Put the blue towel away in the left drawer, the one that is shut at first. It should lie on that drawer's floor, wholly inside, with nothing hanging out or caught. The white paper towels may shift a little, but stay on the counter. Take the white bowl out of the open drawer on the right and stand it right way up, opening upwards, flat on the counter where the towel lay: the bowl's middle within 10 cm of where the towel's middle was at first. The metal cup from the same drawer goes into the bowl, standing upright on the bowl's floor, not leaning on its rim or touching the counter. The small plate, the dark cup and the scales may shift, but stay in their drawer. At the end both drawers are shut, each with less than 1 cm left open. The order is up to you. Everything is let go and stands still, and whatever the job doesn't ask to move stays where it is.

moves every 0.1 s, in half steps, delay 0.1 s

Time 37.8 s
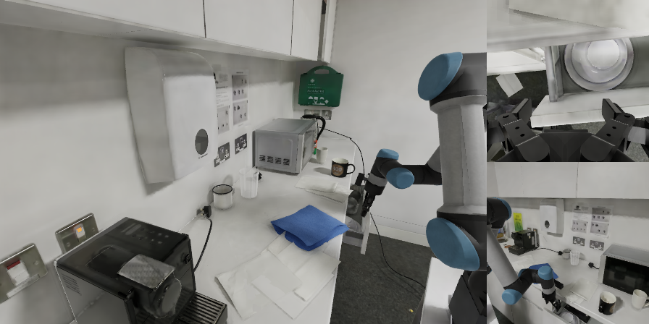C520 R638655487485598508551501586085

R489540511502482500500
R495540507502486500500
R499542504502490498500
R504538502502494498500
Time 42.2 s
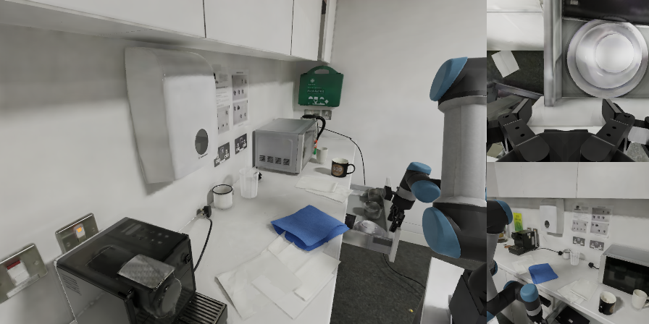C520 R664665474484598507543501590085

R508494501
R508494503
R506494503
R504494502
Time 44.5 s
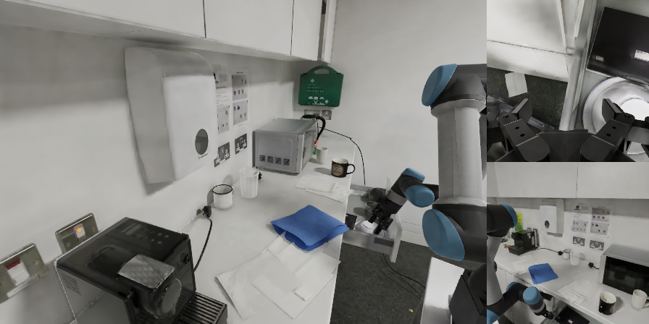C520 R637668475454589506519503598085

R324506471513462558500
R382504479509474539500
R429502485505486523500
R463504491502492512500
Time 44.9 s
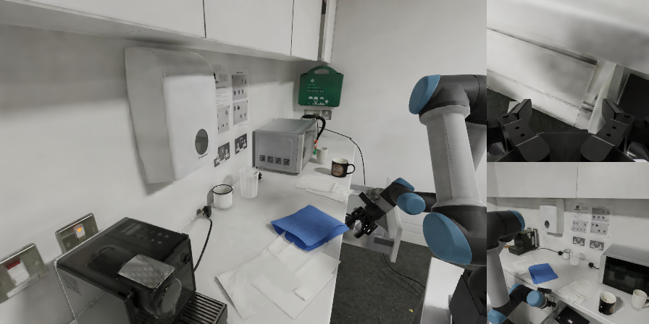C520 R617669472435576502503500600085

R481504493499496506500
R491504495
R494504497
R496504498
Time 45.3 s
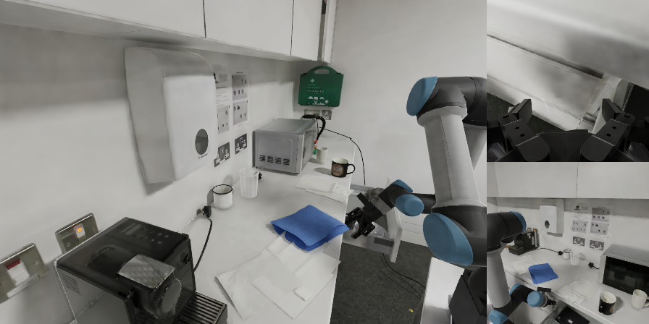C520 R615669472433575501502500600085

R496504498
hold
hold
hold
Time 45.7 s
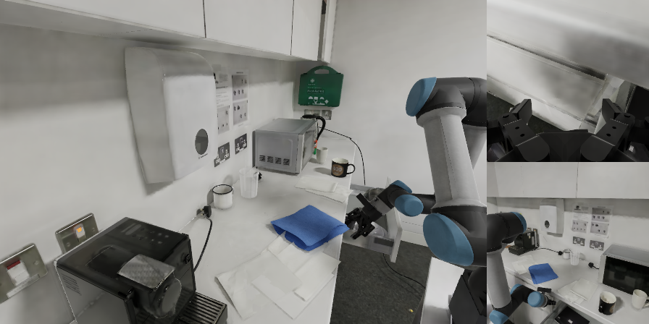C520 R614669471433574500501500600085

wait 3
R498498502
R496498501
R494498501
R494498501
R492498501
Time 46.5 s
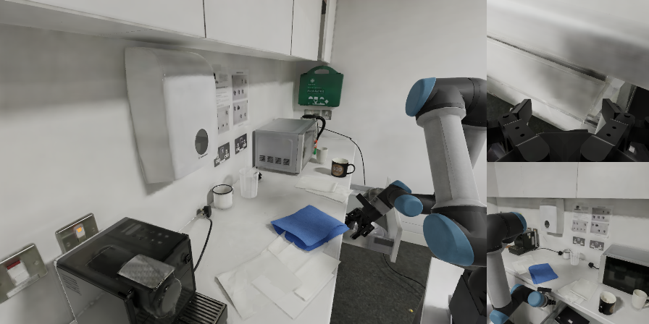C520 R614669471433574500501501600085

R492500501
R494500501
R494500501
R494500501
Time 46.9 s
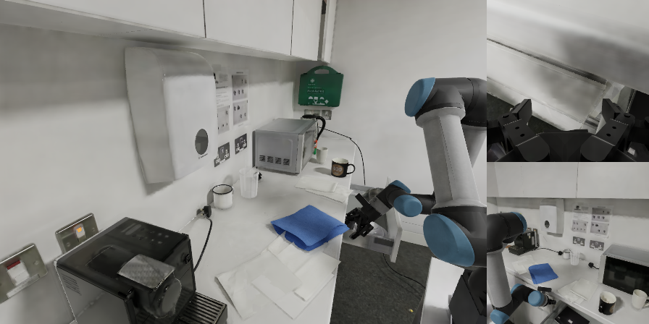C520 R613669471433574501501500600085

R492500499
R492500499
R492500499
R492500497
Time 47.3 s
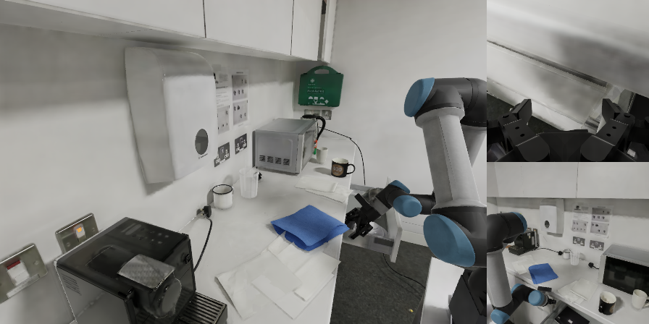C520 R612669471433574501501500600085

R495500495
R495500495
R495500493
R495500491
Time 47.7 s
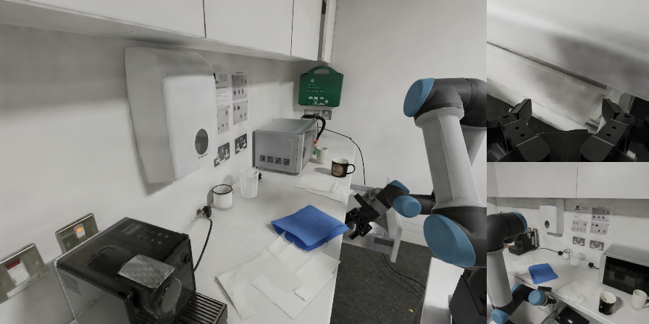C520 R612669471433575501501500600085

R495500489
R495500489
R495500489
R500500500
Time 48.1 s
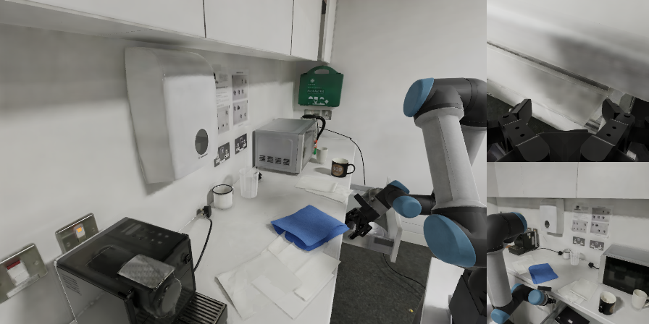C520 R612669471433575501501500600085

hold
R500502502
hold
R499502494
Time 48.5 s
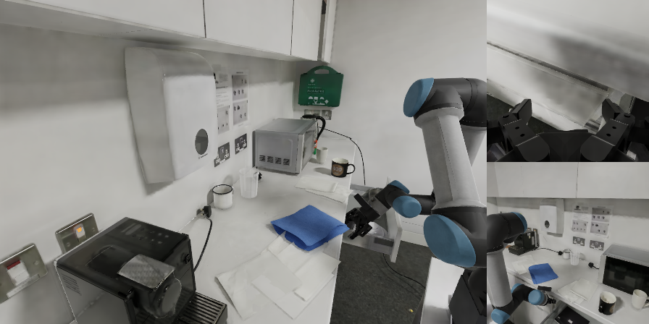C520 R612669471433575501501500600085

R496504487
R506504483
R519504478
R530504474
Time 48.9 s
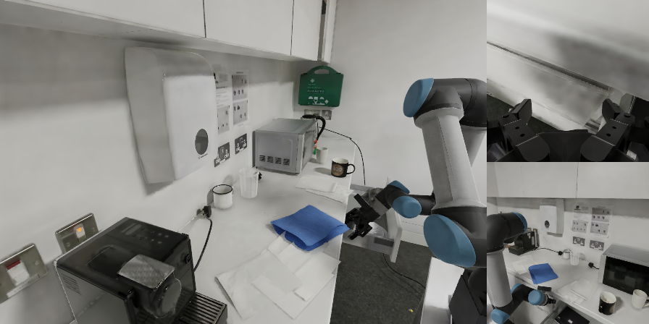C520 R612669471433575501501500600085

R536502470
R541502467
R543502467
R543502467
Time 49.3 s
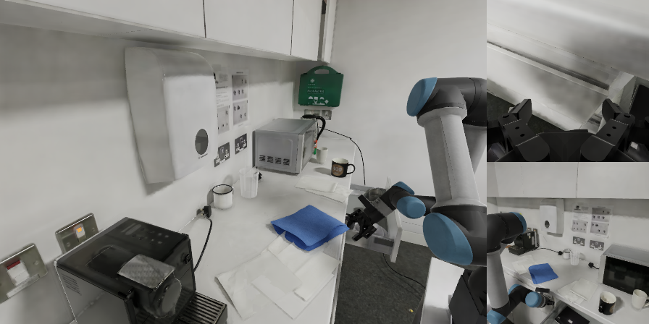C520 R616669469433574502501499600085

R541502467
R543502467499500496500
R543500467497500490500
R545500467498500486500
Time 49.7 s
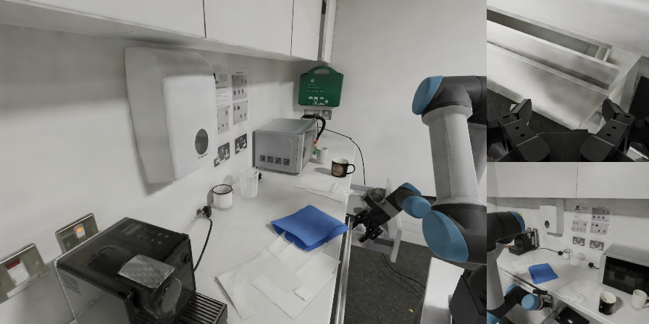C520 R622670466434575502502499600085

R545500467498500484500
R545500467498500484500
R545500467498500482500
R545500467498500482500
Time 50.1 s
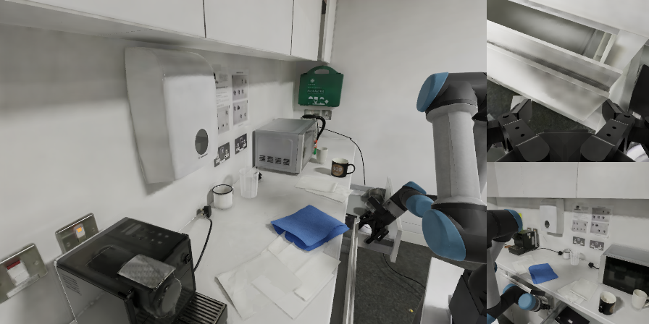C520 R627669463439579502502499600085

R545500467496500483500
R545500467496500483500
R545500467496500483500
R545500467496500481500
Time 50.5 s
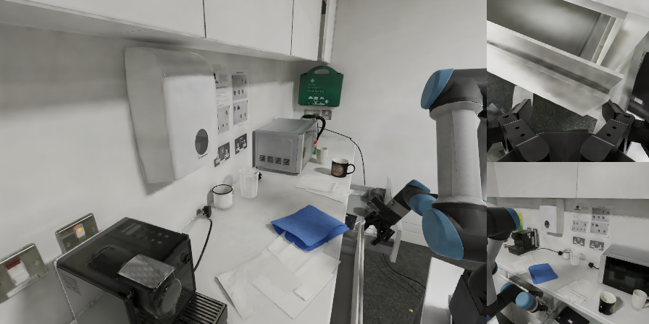C520 R632669461444583502502499600085

R545500467498500482500
R545500467498500482500
R545500467498500482500
R546500468498500482500
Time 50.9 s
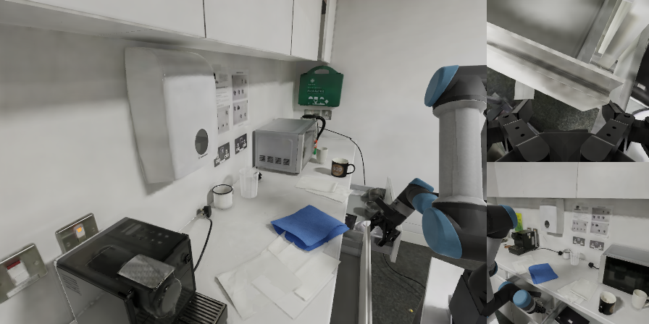C520 R637669459451587502502499600085

R543500467496500483500
R543498467496500483500
R543498467496500483500
R545498467496500481500
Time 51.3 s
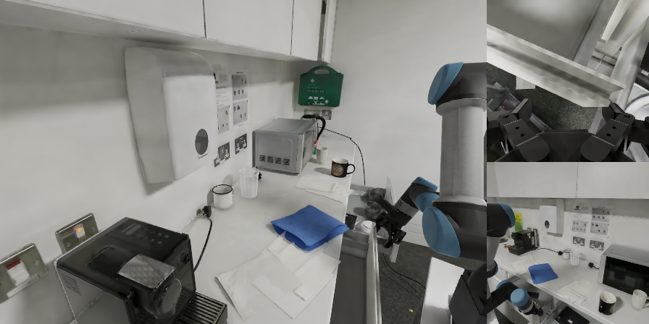C520 R643669456458591502502499600085

R545498467498500482500
R545498467498500482500
R545498467498500482500
R545498467498500484500
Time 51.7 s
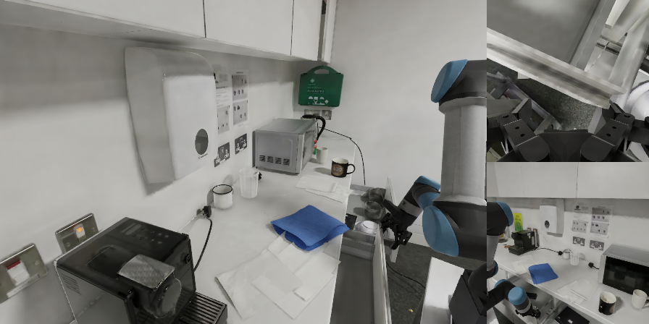C520 R648669453464593502502499600085

R542498469498498484500
R539460493498498488500
R536420517497498492500
R522372521499484496500
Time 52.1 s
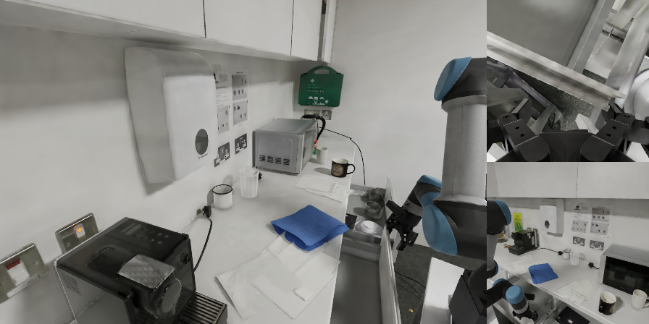C520 R654667451471596501501499600085

R509336523498468498500
R492314515500454500500
R487350508500458500500
R476344501502454500500
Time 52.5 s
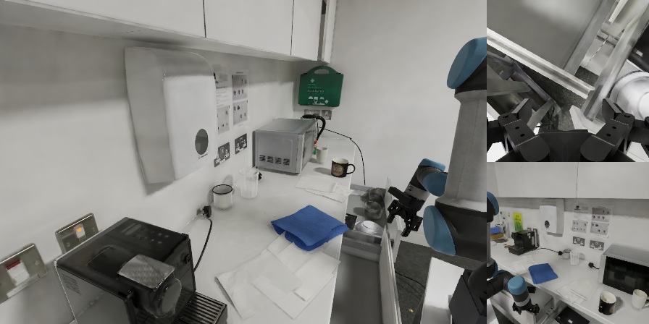C520 R655649454472596496488500599085

R480388499502466500500
R486422498502476500500
R492452499500486500500
R496474499500492500500
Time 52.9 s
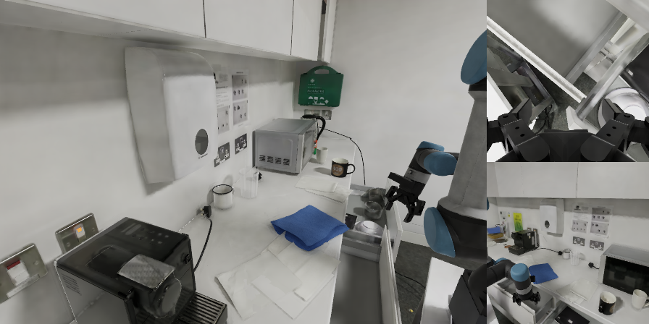C520 R653637454472596493476500597085

R498486502
R500492502
R500494502
hold
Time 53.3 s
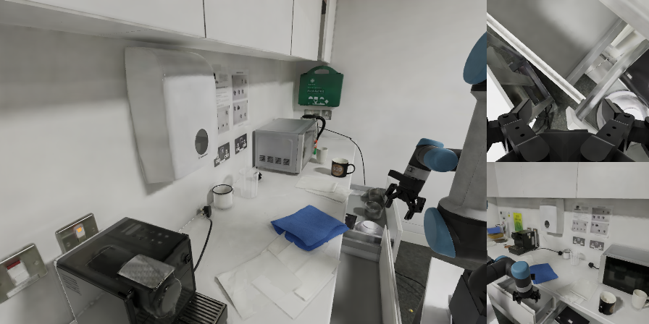C520 R652635454472596492474500596085

hold
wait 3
R496502501
R479502507501496496500
R451502518499492492500
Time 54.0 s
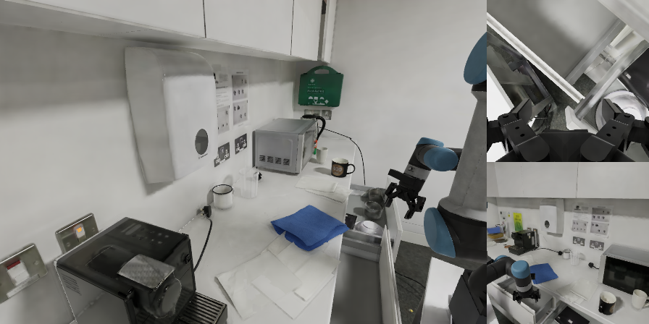C520 R652634454472596493473500596085

R416502527498488488500
R379502535496482483500
R338502538497480479500
R300502533499476478500
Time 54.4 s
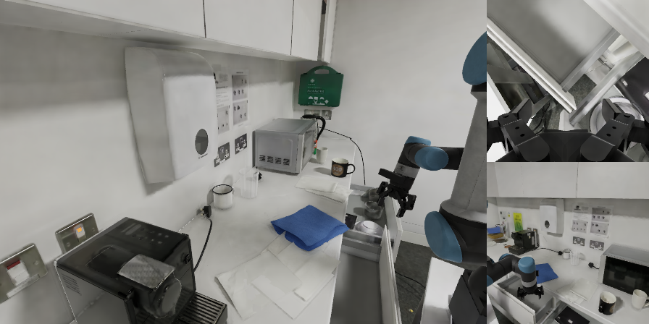C520 R644634457477597491469502595085

R265504522503474476500
R235506504507472475500
R289506497507478481500
R275510477508478483500
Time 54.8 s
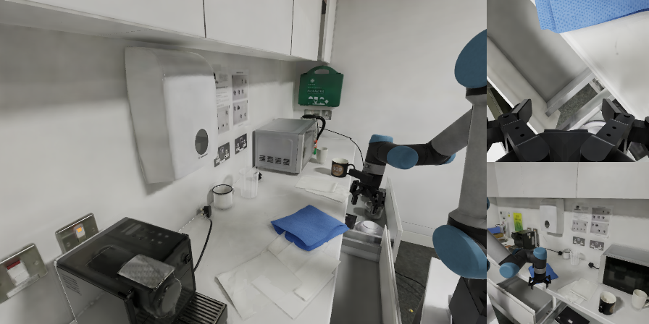C520 R614634461489599490458504591085

R268510456510478485500
R252512436512478485500
R302512442509482489500
R307512429511484491500
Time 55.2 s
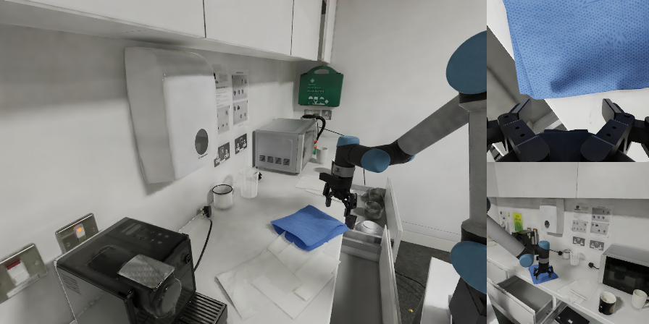C520 R590635457495600493452504587085

R324512423511486493500
R341512423511488493500
R373512433509490495500
R414510451506494497500
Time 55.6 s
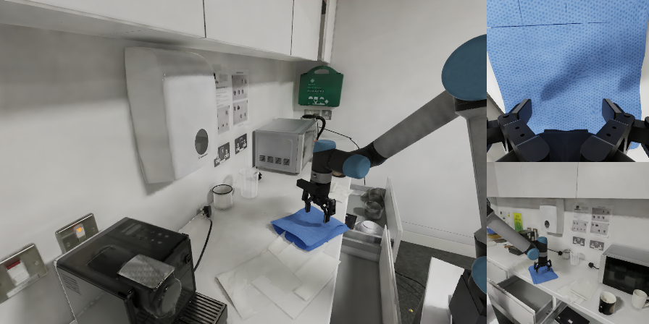C520 R569635449499600498446501584085

R449508469
R474508483
R489506493
R497506496
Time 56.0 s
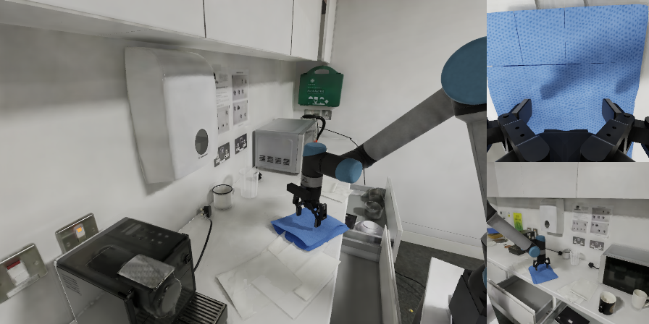C520 R561636444500600500445499583085

R498506498
R500504500
hold
hold
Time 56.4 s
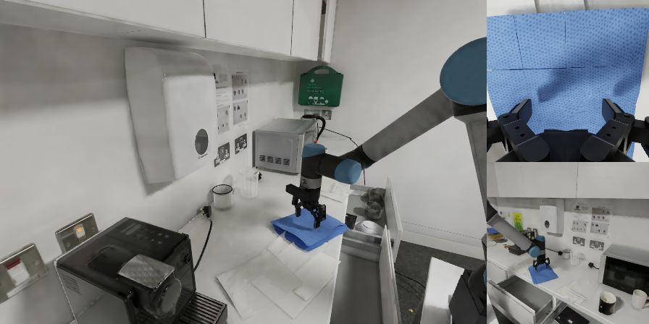C520 R560636443500600500445500583085

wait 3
R502508500
R502518500
R502528500
R502538500
R502534498
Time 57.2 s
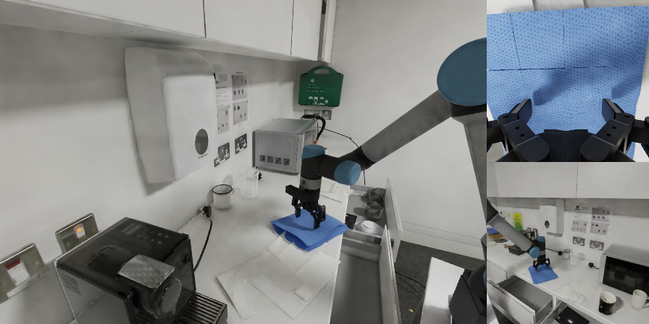C520 R560638444500600501445499583085

R502528498
R504520497
R504514497
R512510502498494500500
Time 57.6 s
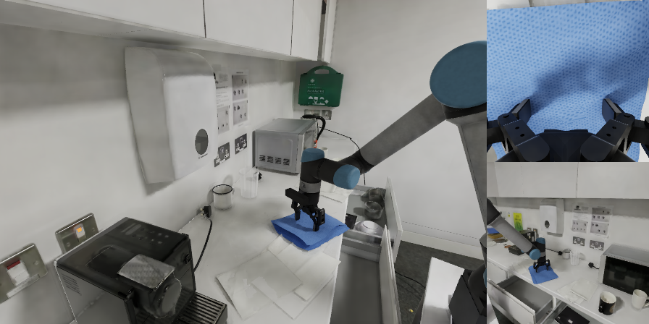C520 R560641444500600501445499583085

R522508505498490500500
R529508508498484500500
R535506511498482498500
R537504511498480498500
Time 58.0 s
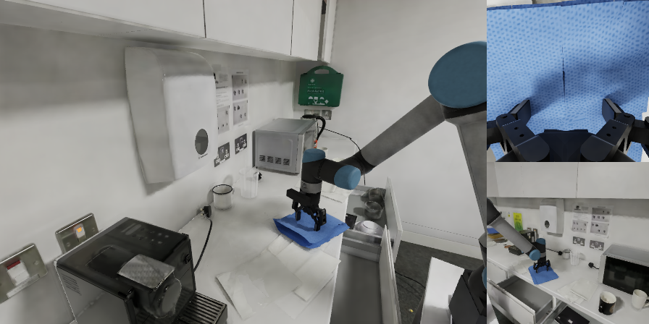C520 R561642445500600500442500581085

R539502513500480498500
R541502513500478500500
R541500513500478500500
R541500513500478500500
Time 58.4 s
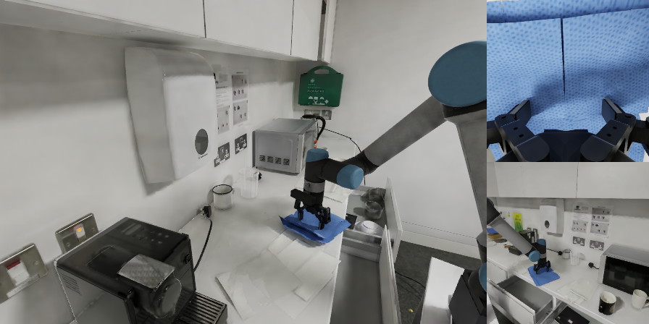C520 R566642447500600500434500575085

R541500513500480500500
R541500513500480500500
R541500513500480500500
R541498513500480500500
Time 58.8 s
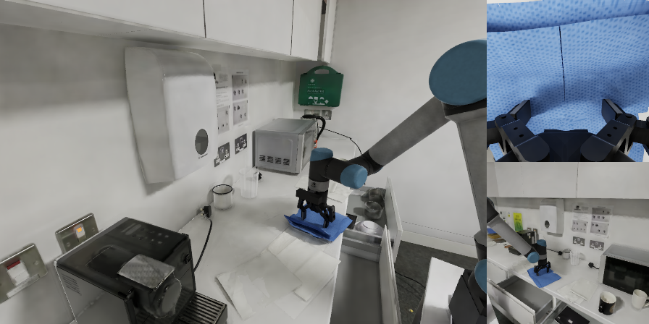C520 R570642449500600500428500570085

R539498513500478500500
R539498513500478500500
R539498513500478500500
R538498515500478500500
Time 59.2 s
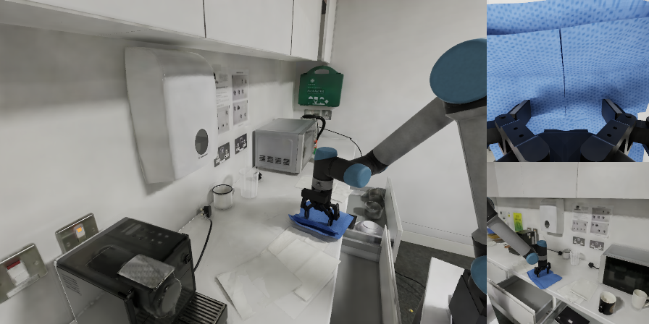C520 R574642451500600500422500562085

R538498515500480500500
R538498515500480500500
R539498513500480500500
R539500513500480500500
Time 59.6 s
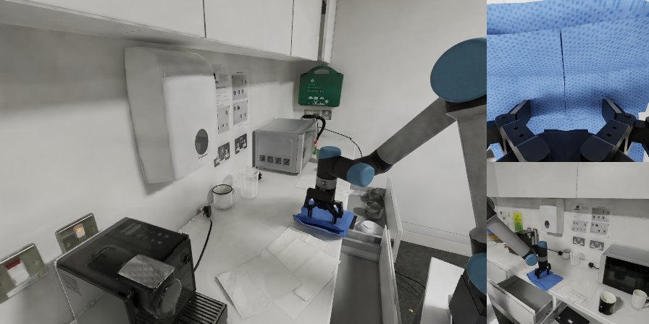C520 R579642453500600500416500555085

R539500513500478500500
R531500510500484500500
R522498505500488500500
R536462490500494500500
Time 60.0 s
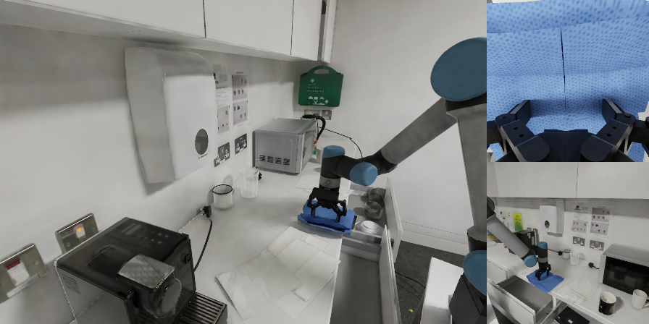C520 R583642455500600500412500548085

R553426477
R581398462
R603384449
R586408457
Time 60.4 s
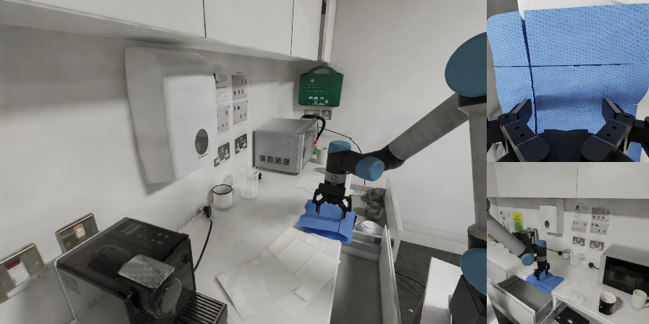C520 R589633453500600500412500547085

R563438466
R537468477
R520486486
R500500500
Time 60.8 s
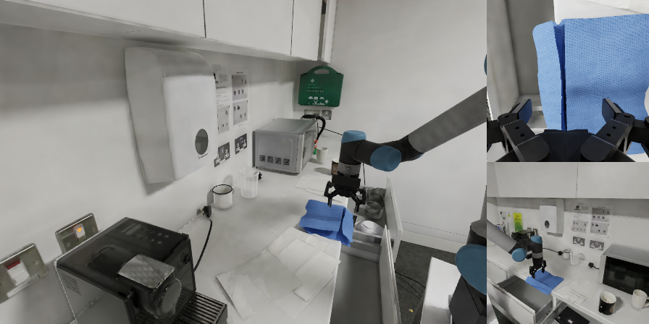C520 R596626449500600500412500547085

R500500500
hold
hold
hold
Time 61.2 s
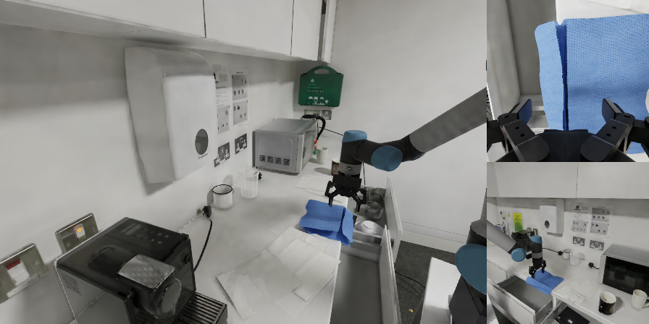C520 R597626449500600500412500547085

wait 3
R504506499508500515500
R510514497515498528500
R515522496521498541500
R519526494526498552500
R521526495529498556500
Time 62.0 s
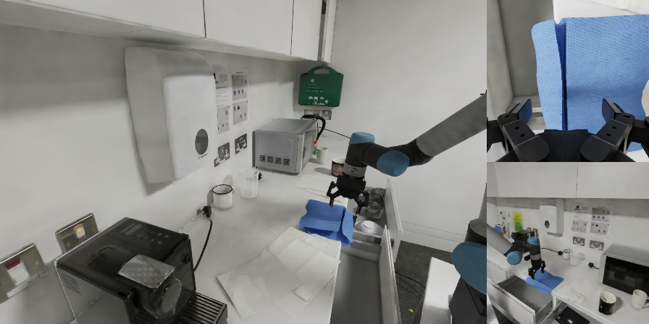C520 R597629449488599506412486546085

R523526495531496558500
R523526493531496558500
R523524493533496559500
R523526491531498558500
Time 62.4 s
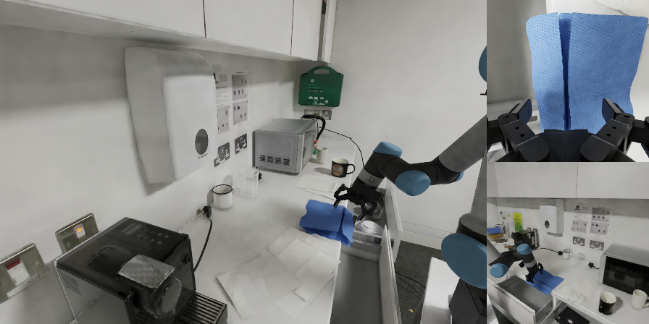C520 R600632449464592518419460542085

R523526491531498558500
R523524491531498558500
R525524491531498558500
R519528490526498550500
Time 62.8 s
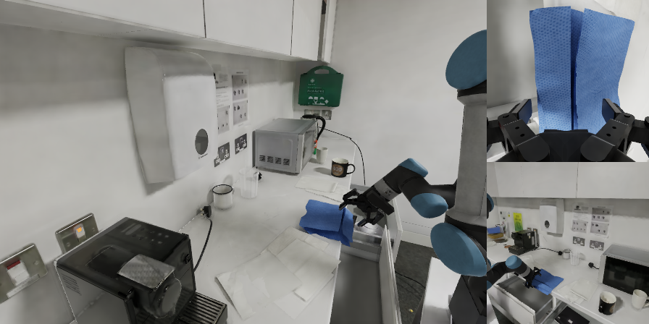C520 R603636449443577528431436534085

R515532492521498541500
R509530493516498530500
R496530499510500519500
R485530504506500513500
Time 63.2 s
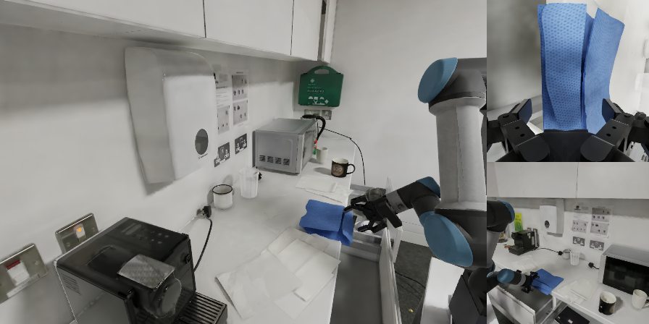C520 R604639448432565533441424528085

R477530509503500506500
R477524509
R472524511
R470524512
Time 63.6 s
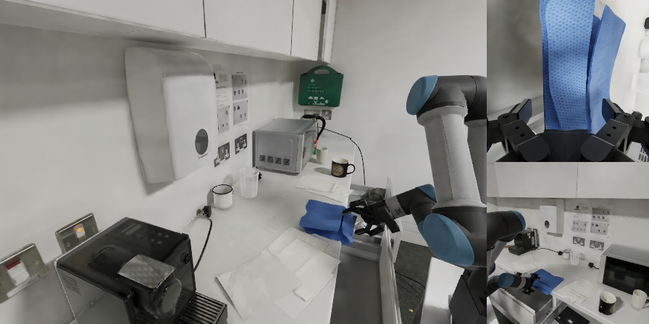C520 R602642449429562534444421527085

R466526514
R470522512
R479516509
R487510504
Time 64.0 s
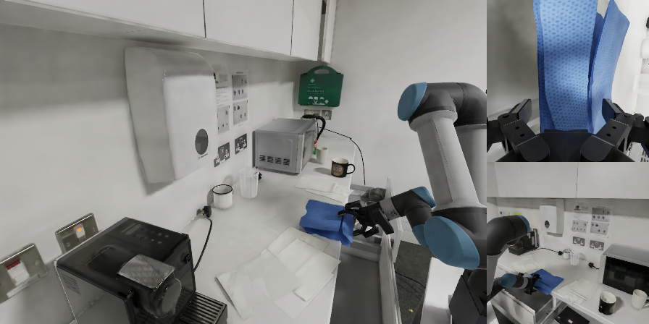C520 R599645451429561534445421526085

R500498498500500500485
R511488493500500500485
R517480490500500500470
R522474489500500500470
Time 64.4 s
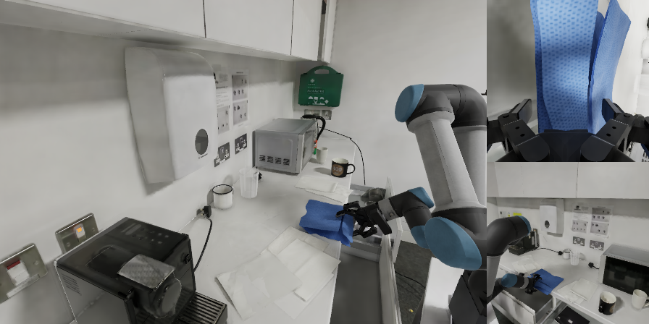C520 R598645451429561534445421526078

R522472489500500500468
R522472489500500500470
R522472489500500500468
R520474488500500500470
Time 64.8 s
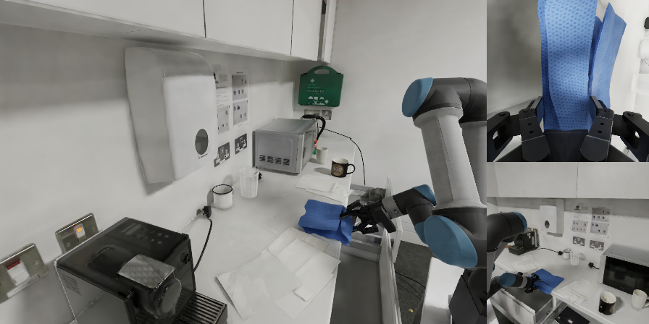C520 R601642450429562534444421526042

R517476490500500500460
R517476490500500500461
R513482492500500500474
R509486495500500500476
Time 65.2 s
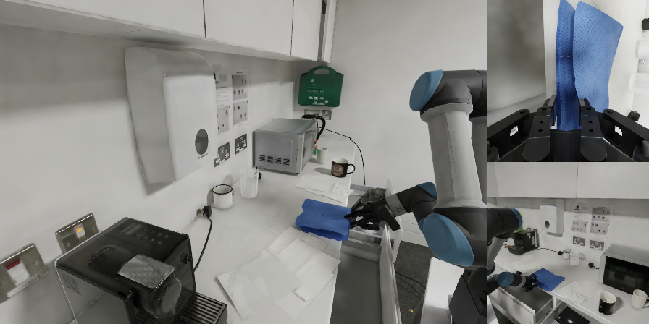C520 R603639449429562534444421526017

R504492497500500500489
R502496496500500500491
R492454501493500489491
R483412506489500476491
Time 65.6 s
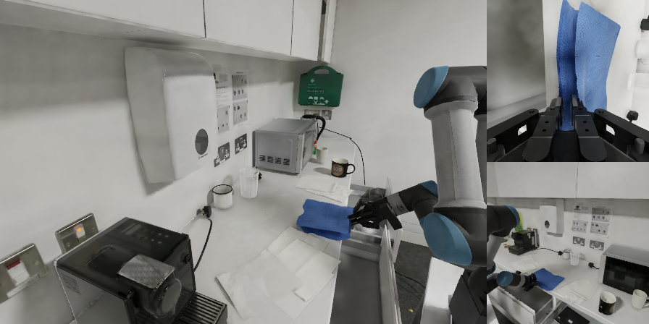C520 R603638449429562534444421526009

R479374505483500463491
R475348505480500455491
R485344492476500449491
R493348479475502446491
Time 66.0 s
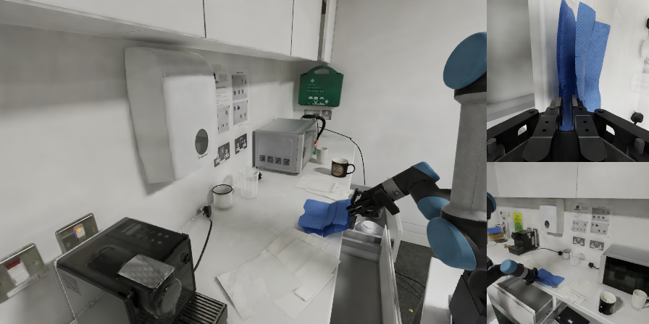C520 R601627450437572529435431531009

R507360463475500444491
R518372452475500442491
R527384445475500442491
R532392442473500442491
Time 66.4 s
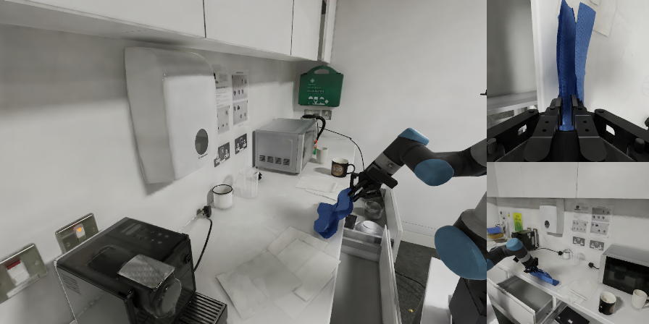C520 R602611447456587521422451538009

R534396440473500442491
R536398440473500442491
R536398440473500442491
R536398442475500442491
